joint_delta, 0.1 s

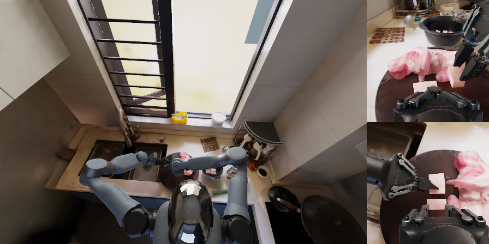R joints -150 -79 106 107 152 -6 73, 402 102 307, 32 10 -94, 31 -95 0, 30. L joints 145 32 -74 -94 -65 -14 33, 446 116 271, 15 -81 -57, -98 -18 0, 0. Camera -56 25 1433, 64 4 -76, 8 -100 2

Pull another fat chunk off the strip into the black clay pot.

R502502501503502500502499
